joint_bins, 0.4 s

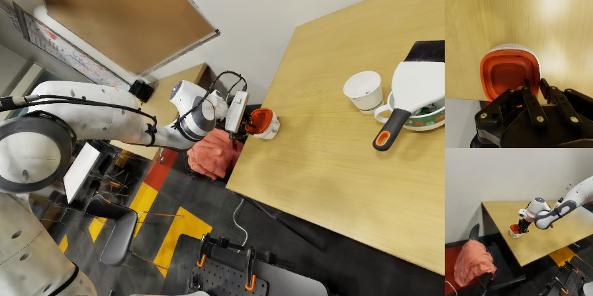R joints -13 37 11 -115 -27 160 -55, 629 -6 95, 16 -5 -99, -95 28 -17, 24. Camera 214 -519 636, 38 71 -59, 25 -69 -67

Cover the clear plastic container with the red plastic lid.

128 128 128 128 128 128 128 0
